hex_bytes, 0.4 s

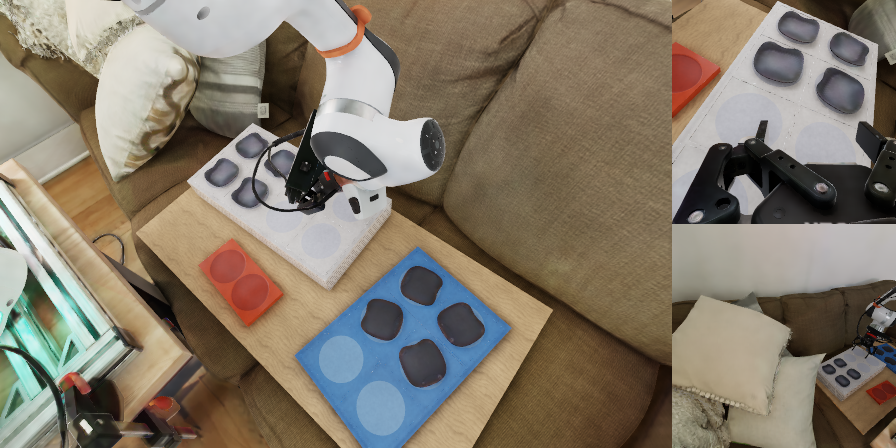R -135 573 444, -67 65 37, 32 -20 93, 87. Camera 880, -9 86 50, 99 11 0

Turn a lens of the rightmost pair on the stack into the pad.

8EB97A9CA6E38D59F4000
